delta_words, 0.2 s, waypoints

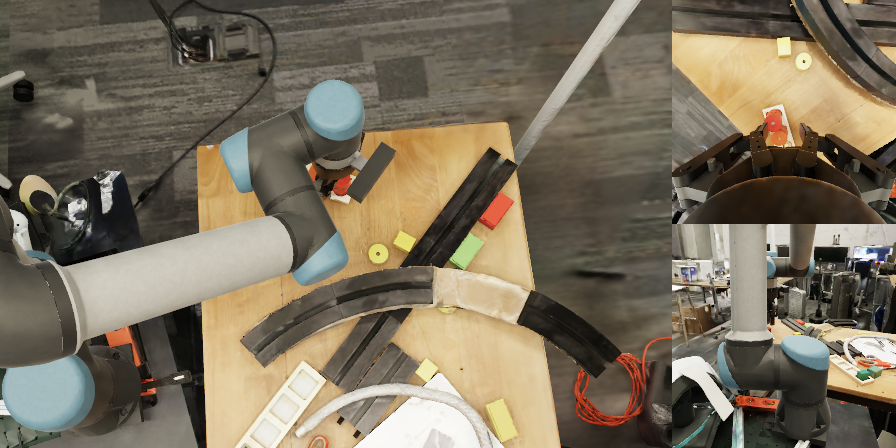R 2 1070 358, 0 100 0, -57 0 -82, 50. Camera 1181, 0 97 25, 100 0 0

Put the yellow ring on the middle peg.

R right 23 down 18 near 26 cw 16 open 1
